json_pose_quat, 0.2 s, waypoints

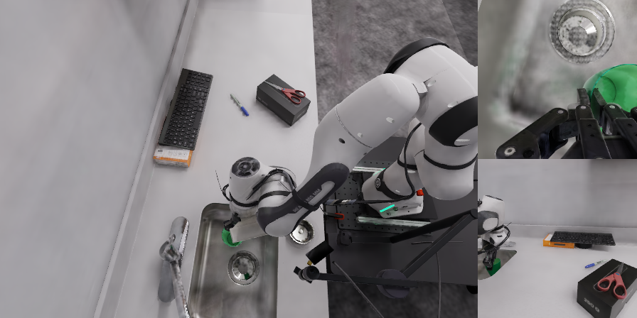R 522 195 126, -2 28 -96, 95 31 7, 5. Camera 529 369 1030, 3 -45 -89, -100 -7 0
{"arm": {"position": [0.522, 0.195, 0.126], "rotation": [0.090, -0.576, -0.805, -0.111], "gripper": 0.005}}

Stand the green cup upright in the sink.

{"arm": {"position": [0.522, 0.198, 0.085], "rotation": [0.089, -0.570, -0.809, -0.115], "gripper": 0.000}}
